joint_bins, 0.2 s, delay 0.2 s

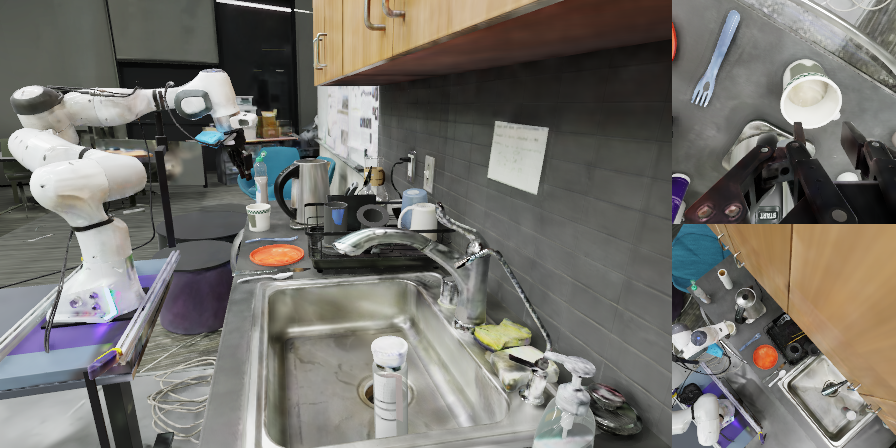R joints -40 -75 64 -141 71 98 -33, 352 311 323, 21 16 -96, -45 89 4, 36. Camera 374 -1026 556, 20 93 -30, 98 -21 -1

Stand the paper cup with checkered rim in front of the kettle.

done
